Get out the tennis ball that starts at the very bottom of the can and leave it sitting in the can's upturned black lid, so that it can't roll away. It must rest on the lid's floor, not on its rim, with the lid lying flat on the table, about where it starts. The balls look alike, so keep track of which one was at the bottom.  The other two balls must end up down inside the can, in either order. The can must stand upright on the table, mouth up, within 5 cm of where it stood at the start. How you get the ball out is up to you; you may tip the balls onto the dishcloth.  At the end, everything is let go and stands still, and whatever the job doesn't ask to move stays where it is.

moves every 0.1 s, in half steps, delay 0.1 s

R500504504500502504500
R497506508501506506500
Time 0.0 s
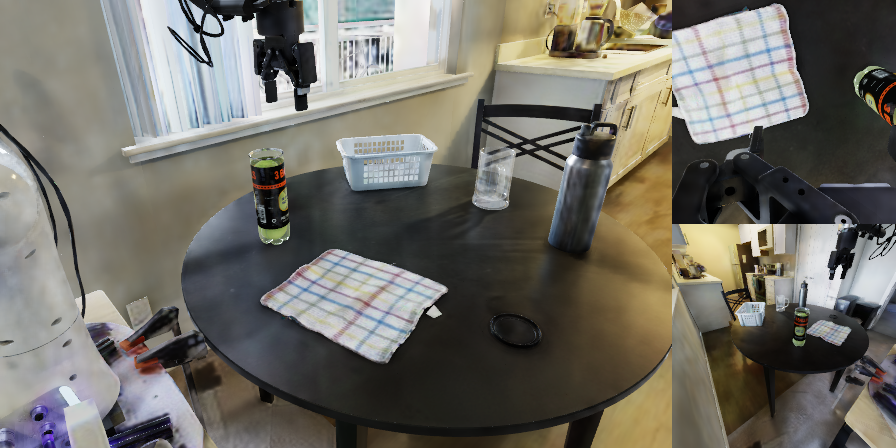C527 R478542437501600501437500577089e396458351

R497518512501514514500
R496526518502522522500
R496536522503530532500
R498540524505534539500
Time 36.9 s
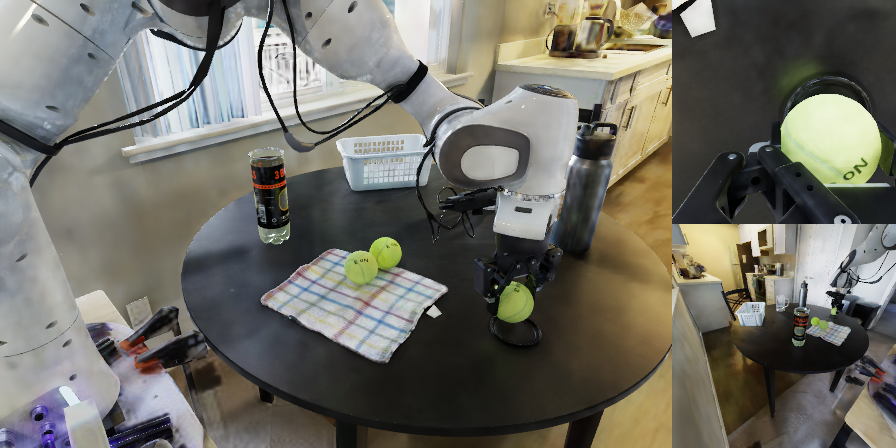C527 R570616391503600499596498529066e463495387

R515538507501498506490
R508534505501498506490
R498532502501498506490
R494530501501500506490
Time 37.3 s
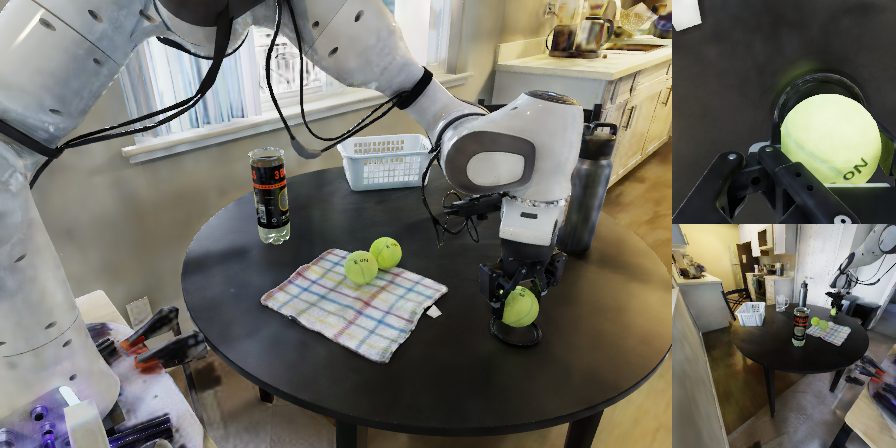C527 R572617391503600499596498529066e464497387

R496528504503500506490
R495526506503500506490
R495526506501500506490
R495526508501498506490
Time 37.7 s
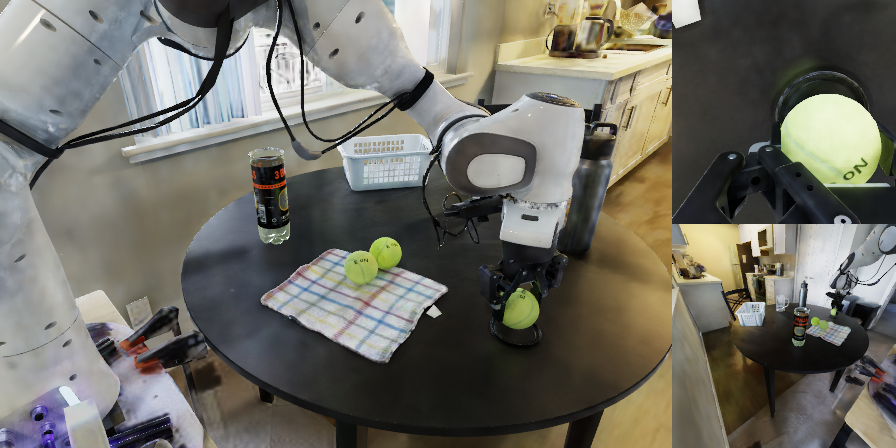C527 R572618390503600499596498529066e464498387

R493526507501498506490
R497524508501498506490
R502516504
R504508502
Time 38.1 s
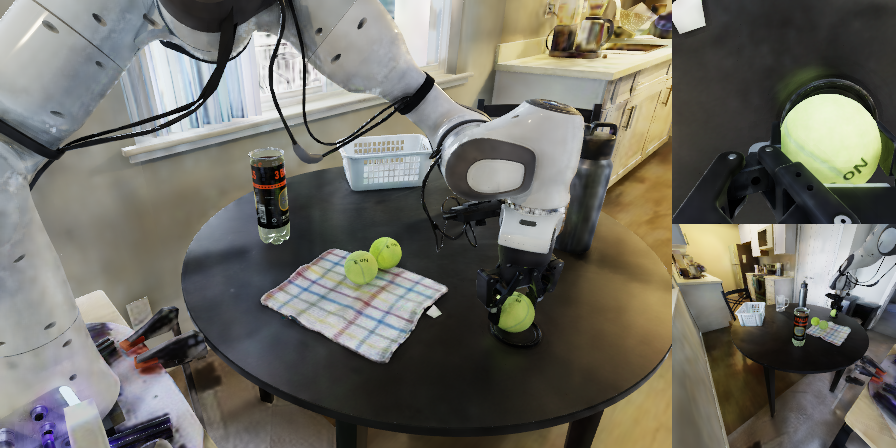C527 R571621391500600500595500530066e465499387

R504500500
hold
R500496502
hold
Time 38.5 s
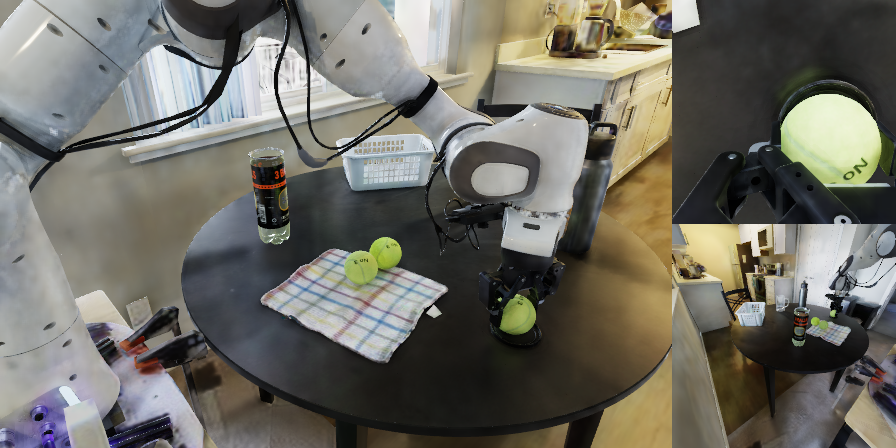C527 R572621391500600500595500530066e466500386

hold
hold
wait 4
R496500498500500500523
R496500498500500500523
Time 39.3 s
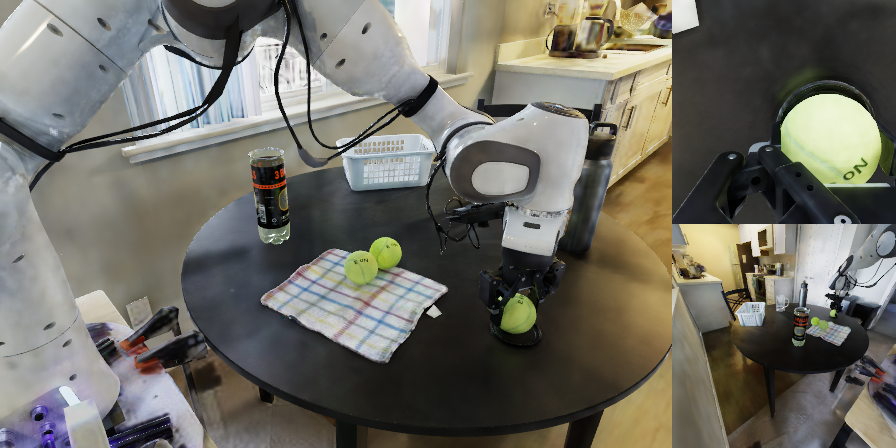C527 R572621391500600500595500530066e466500386

R496500498500500500523
R496500498500500500517
R496500498500500500509
hold
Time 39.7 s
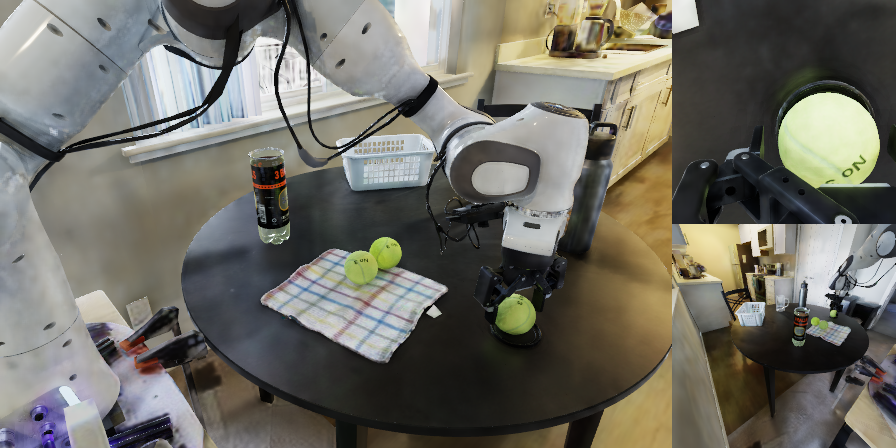C527 R572621391500600500595500530089e466500386

hold
hold
hold
hold
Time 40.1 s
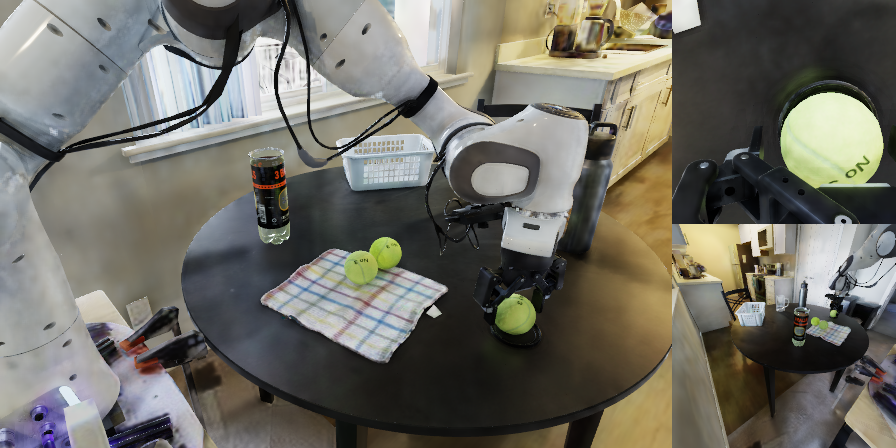C527 R571622391499600500595501530089e466500386

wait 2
R498494500
R494492497
R490472495
R488456495
R486432499
R482414500
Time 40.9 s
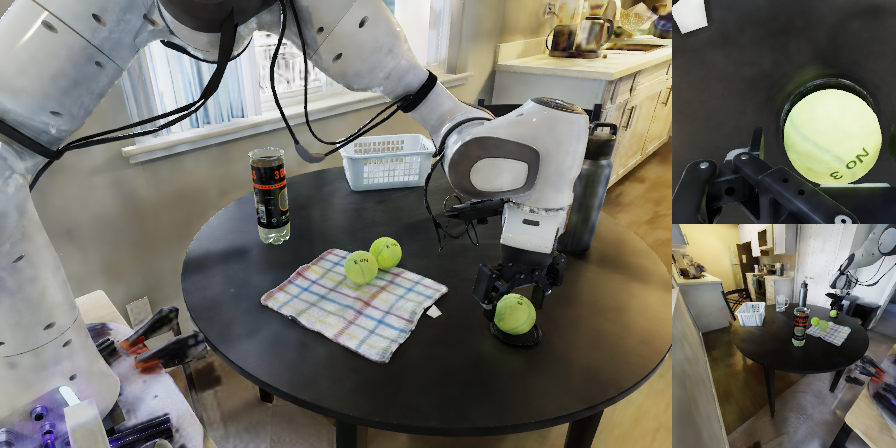C527 R571618391500600501595500530089e465498386

R467410507
R455412512496500502500
R438426521494506503500
R425440530494510503500
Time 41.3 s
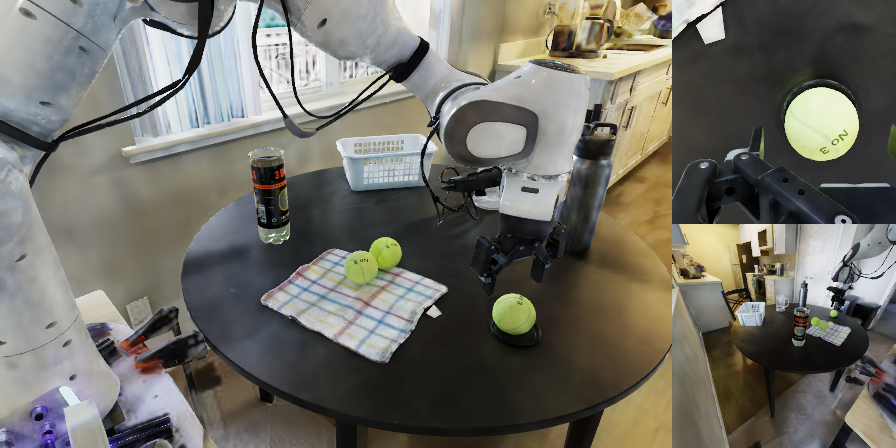C527 R569606393501600503595498531089e460490385

R413456534492516503500
R406468536492518503500
R404478536492520501500
R409482534492522499500
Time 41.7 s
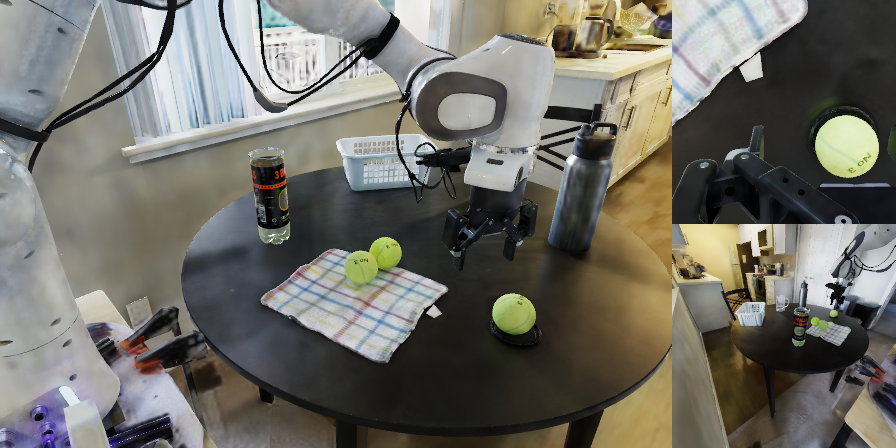C527 R557600401499600503597501525089e451482386

R413486534492522497500
R415488535494522495500
R417490535494522495500
R419490533495522493500
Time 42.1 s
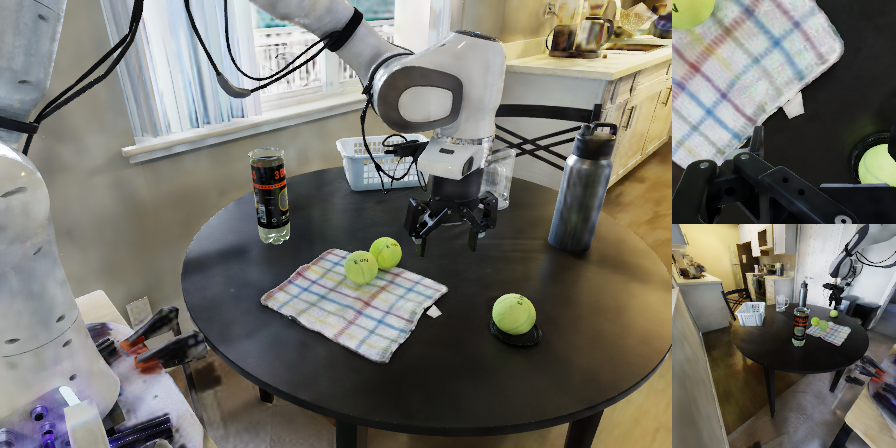C527 R544600408497600502599502517089e443476386

R421492533495522493500
R421492535495522493500
R422496537494524495500
R424496537497524494500
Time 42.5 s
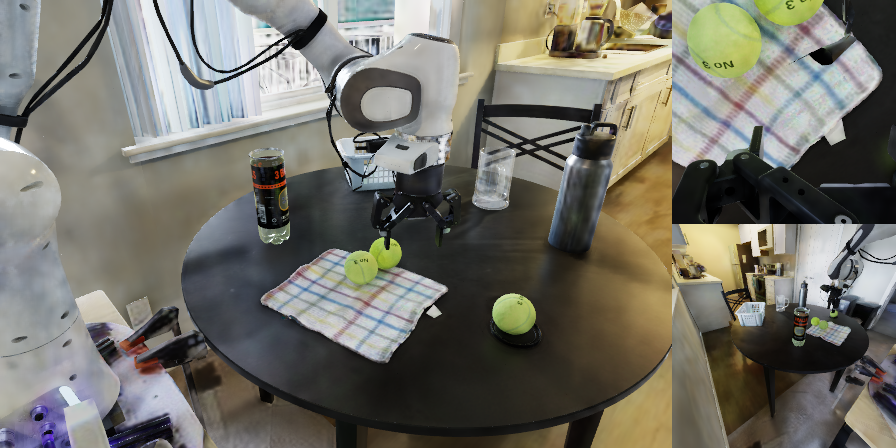C527 R532600415497600502600502509089e436472386

R431500536497522494500
R439500533497520494500
R456498522497518494500
R468496519497516494500
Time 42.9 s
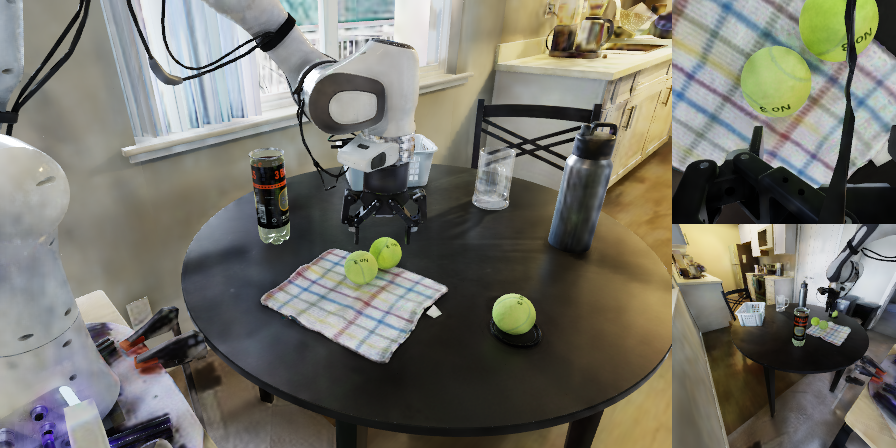C527 R518603422497600501600503499089e430469385

R478496516497514494500
R487494515497512492500
R491494513497510492500
R497494512497510492500
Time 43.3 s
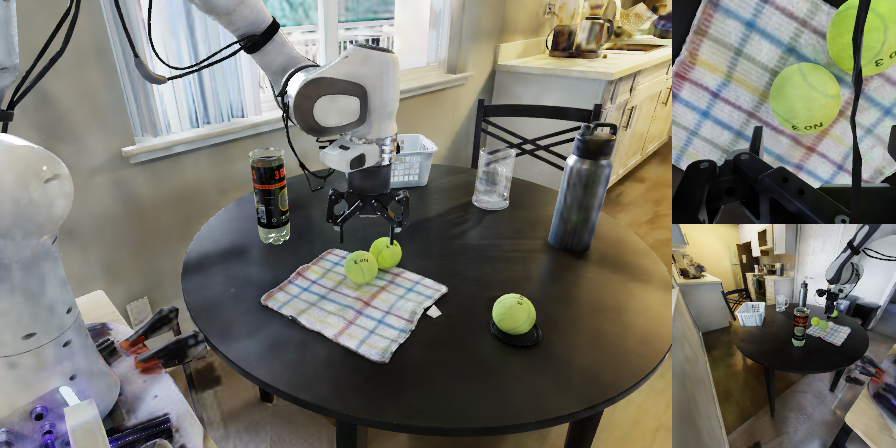C527 R511604426497600501600503494089e428468385

R501492508499508494500
R505492507499508494500
R505494507499508494500
R505496510499508494500
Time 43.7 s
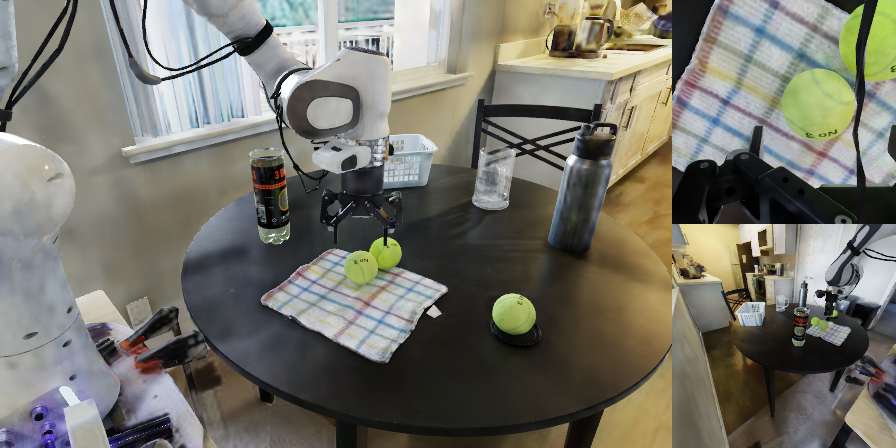C527 R509605427497600500600503492089e427467385

R505496512499508492500
R507494511499508492500
R511492509499506494500
R514490505499506494500
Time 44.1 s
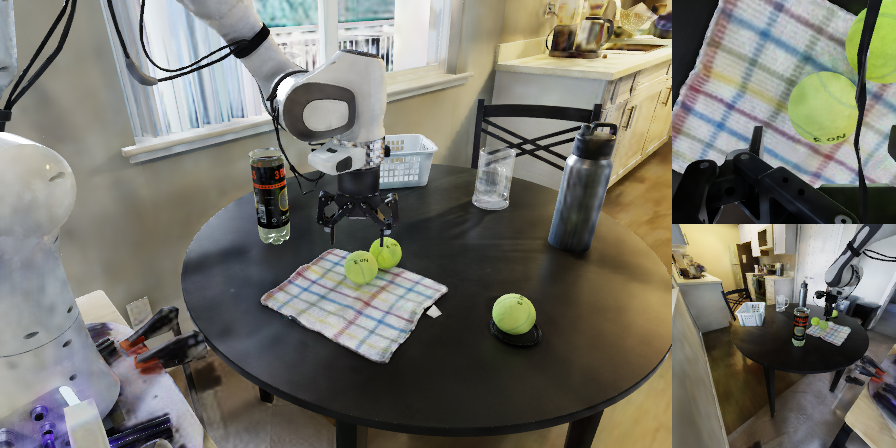C527 R507606427497600500600503490089e426467385

R518488506499504494500
R518488506499504494500
R518488506499504494500
R516490503499504494500
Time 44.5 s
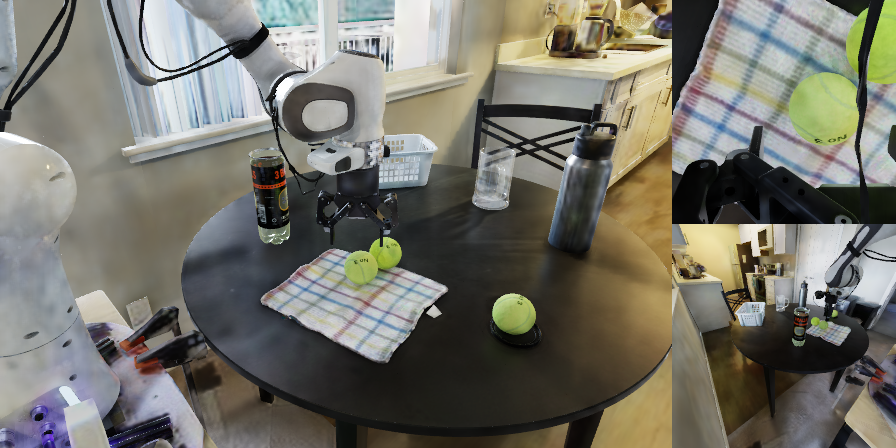C527 R508606428498600500599502490089e426467385

R512490503
R510494503
R506496501
R506500501
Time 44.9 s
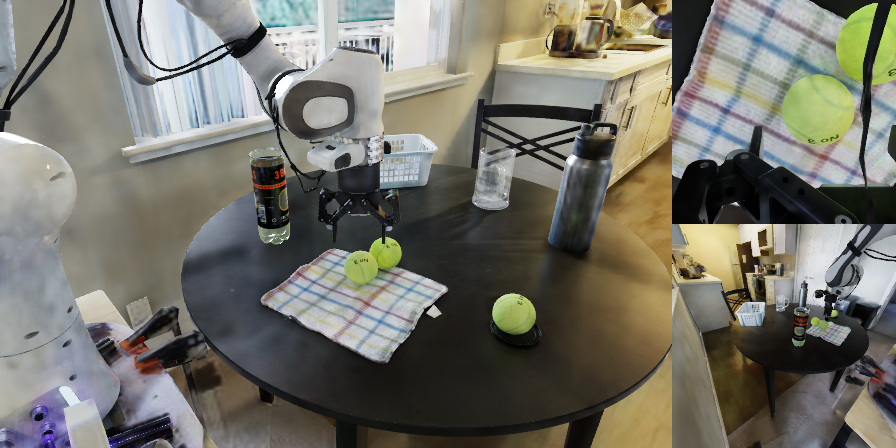C527 R509605428500600500599500488089e426467385

R504500498
hold
hold
hold
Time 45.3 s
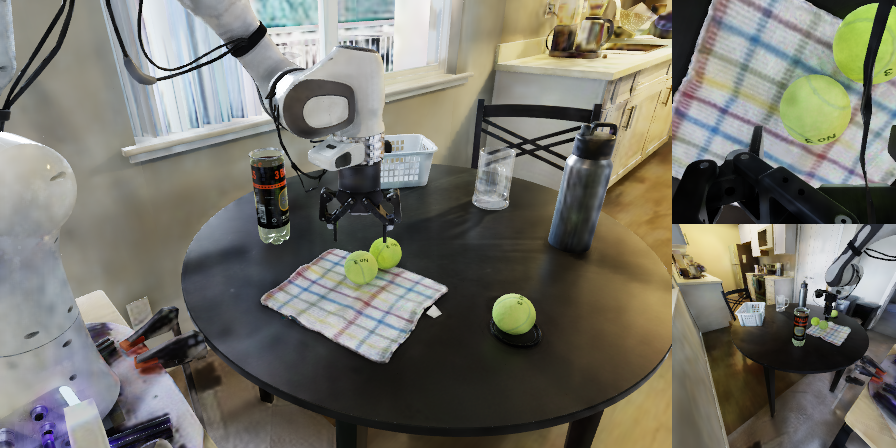C527 R509604428500600500599500488089e426467385

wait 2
R504516502
R507528507
R509550507
R511566509
R509568511
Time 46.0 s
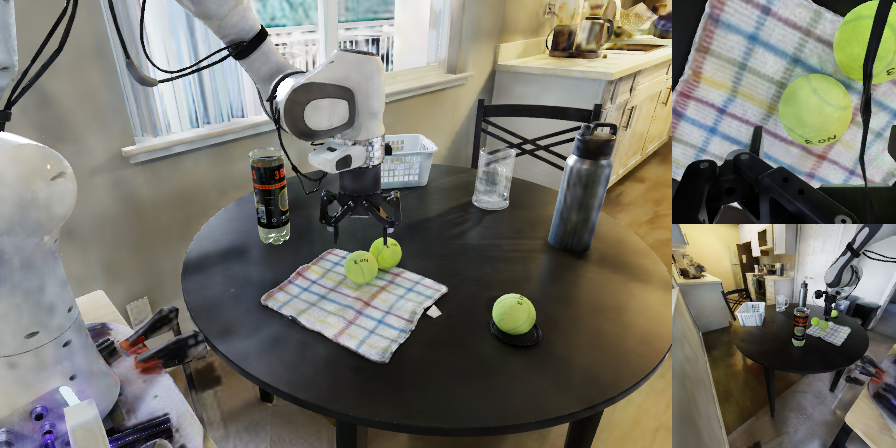C527 R509607428500600499599499488089e426468387

R509568509
R509558507
R509550507
R509542507
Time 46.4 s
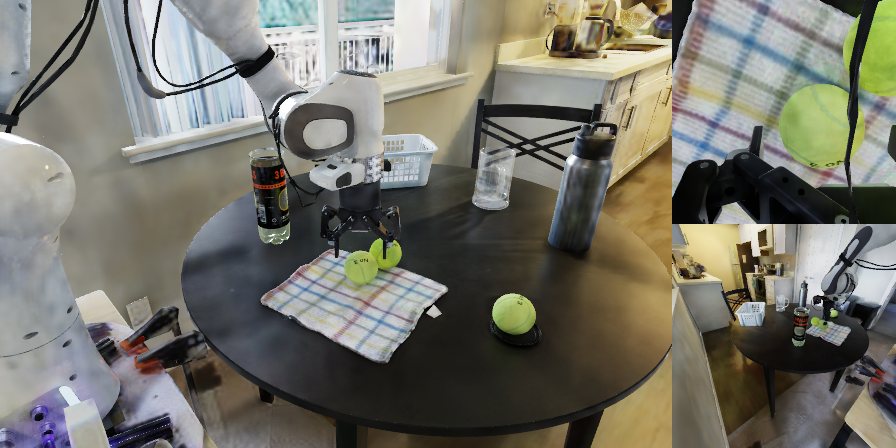C527 R509614428501600498599499488089e429472392

R507532507
R505530507
R505530507506498503500
R503526506506498503500
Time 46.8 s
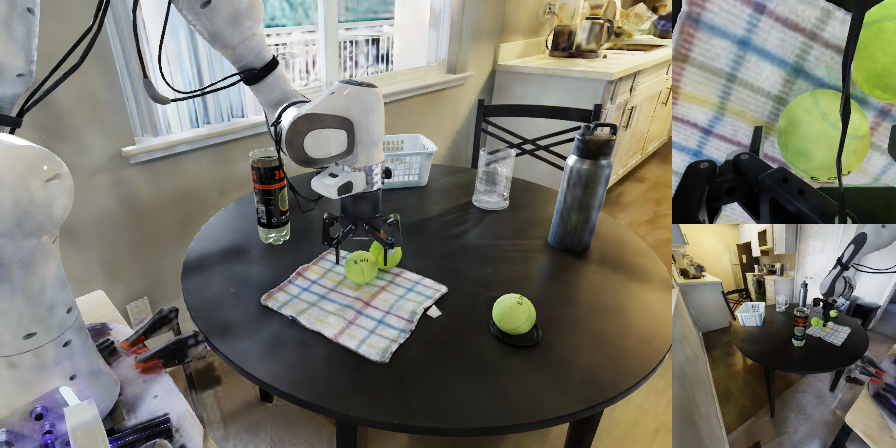C527 R510618428501600497599499488089e430474394

R502520502
R498516498
R496514500
R496514502
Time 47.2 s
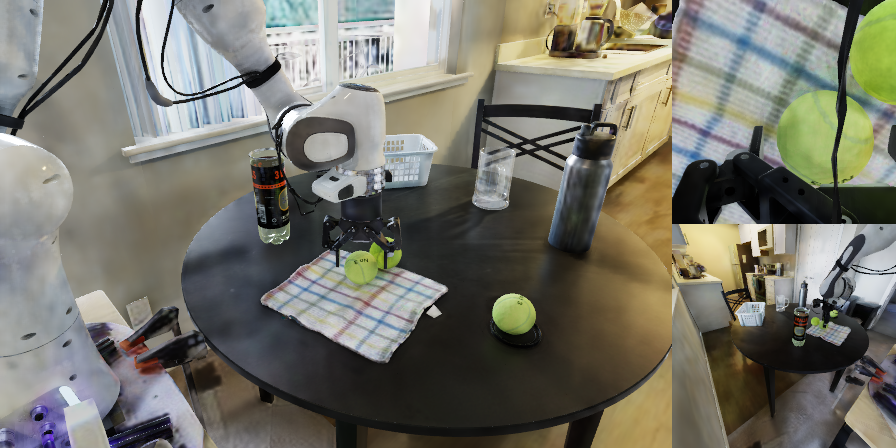C527 R510619428500600498599500488089e431474395

R496514502
R496514502
R496514502
R496514500
R498512498
R498508498
R498504498
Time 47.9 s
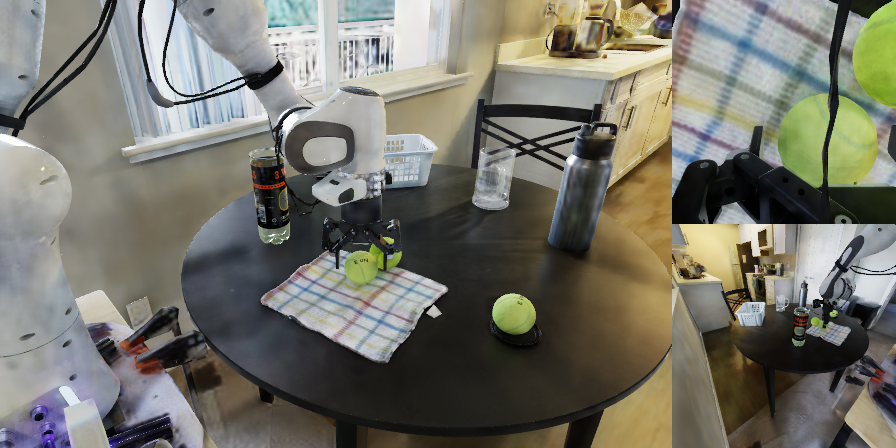C527 R510621428500600500599500488089e432475395

hold
hold
hold
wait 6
R498498500500500500460
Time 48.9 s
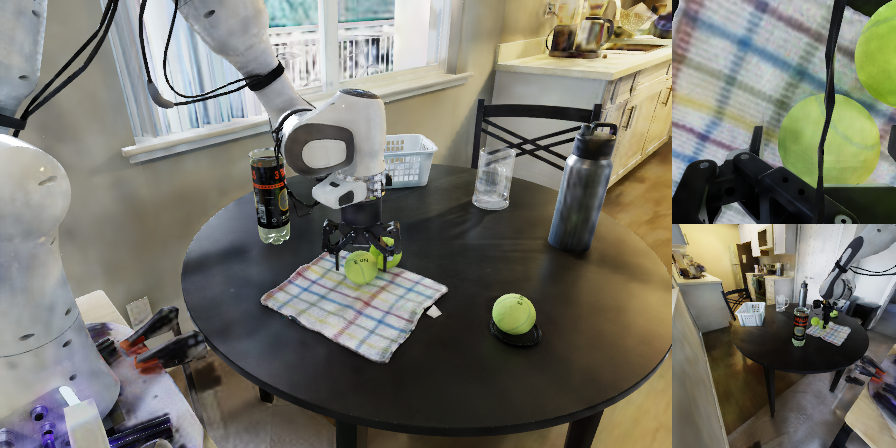C527 R510621428500600500599500489089e432475395

R498498500500500500460
R498498500500500500460
R498498500500500500460
R498498500500500500460
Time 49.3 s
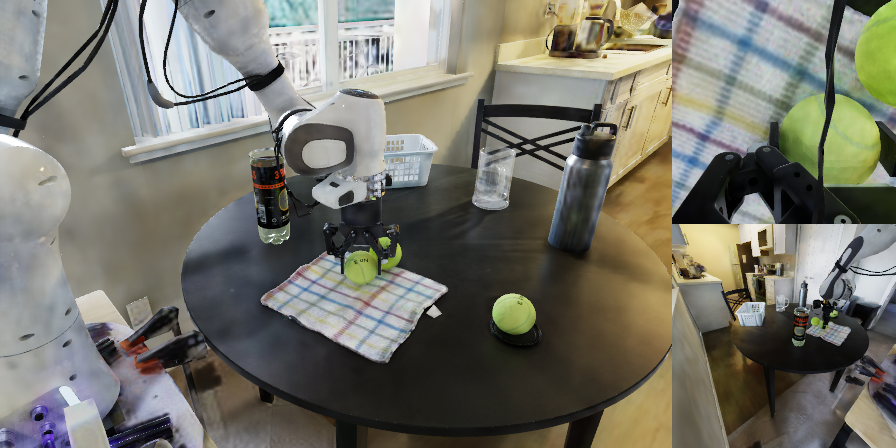C527 R510621428500600500599500489068e432475395

R498498500500500500460
R498498500500500500460
R498498500500500500460
hold
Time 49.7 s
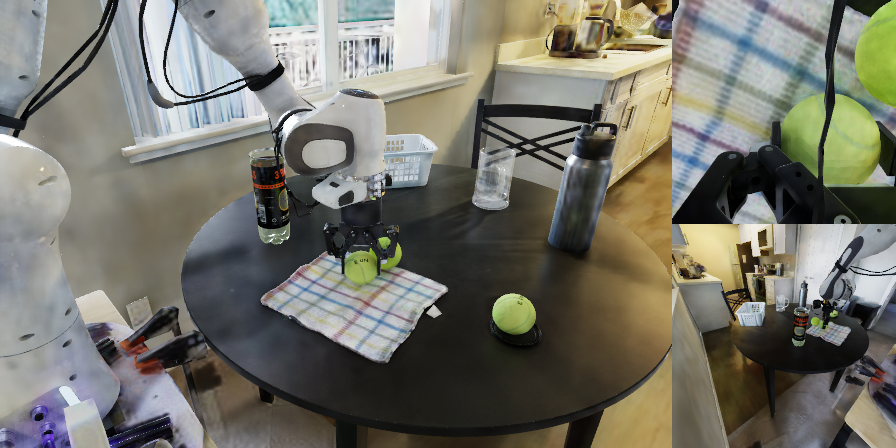C527 R509621428500600500599500489066e432475395

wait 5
R500496498
R498492496
R494474495
R493458493
R490432497
R488412499
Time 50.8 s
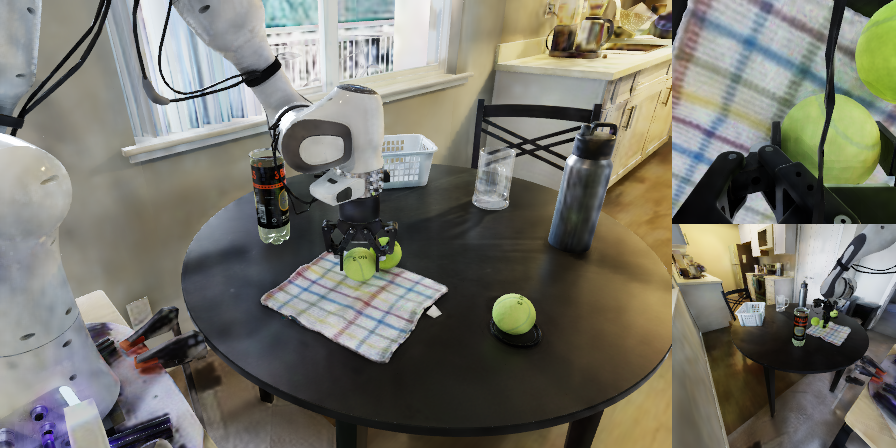C527 R509619428500600501599500489066e431474394

R480400504498500502490
R475396508498498504490
R471396511498492504490
R469400513498490504490
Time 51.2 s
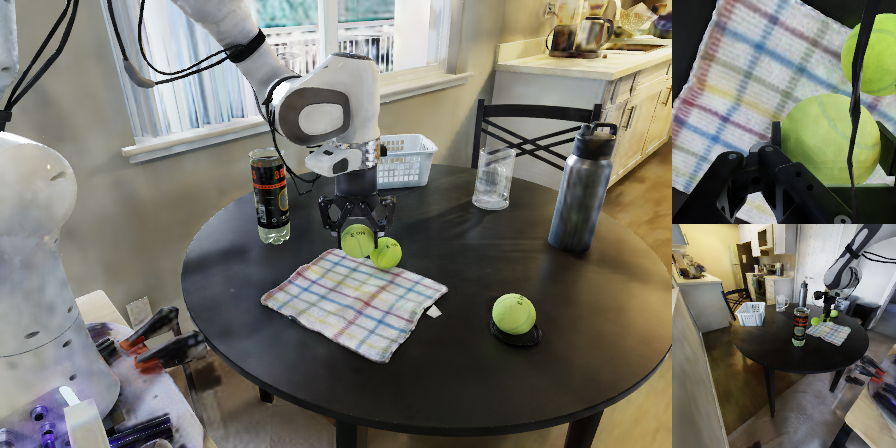C527 R508605430501600501600499491066e425467385

R468402517498486504490
R466406519496486502490
R462410525496484502490
R459412529496484502490
